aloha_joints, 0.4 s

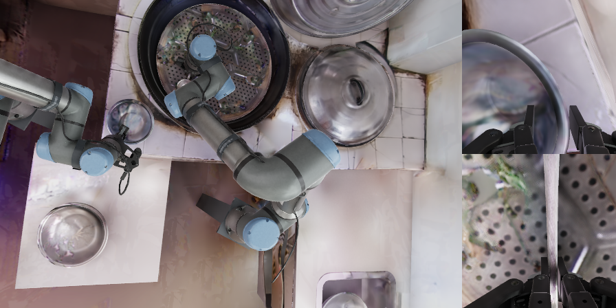R joints -27 -121 -98 -50 87 54, 416 17 339, 6 -1 -100, 15 -99 1, 9. L joints -164 -91 -140 -33 109 17, 61 105 360, 34 0 -94, -94 0 -34, 36. Camera 3 2 1551, 17 -23 -96, 47 -83 28
[-2.860, -1.581, -2.452, -0.579, 1.906, 0.289, 0.41, -0.472, -2.110, -1.710, -0.872, 1.516, 0.934, 0.10]

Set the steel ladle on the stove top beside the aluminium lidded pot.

[-2.860, -1.581, -2.452, -0.579, 1.906, 0.289, 0.41, -0.482, -1.972, -1.663, -1.054, 1.517, 0.958, 0.00]
